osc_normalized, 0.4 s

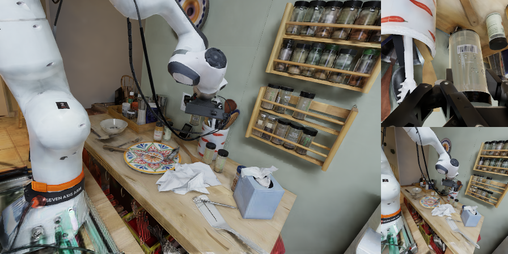R 535 16 260, 51 51 -70, -70 71 1, 46. Camera -87 -508 507, 70 61 -38, 70 -69 18

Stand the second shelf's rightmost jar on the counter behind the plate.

[0.046, 0.320, -0.345, -0.036, 0.052, 0.080, 0.87]
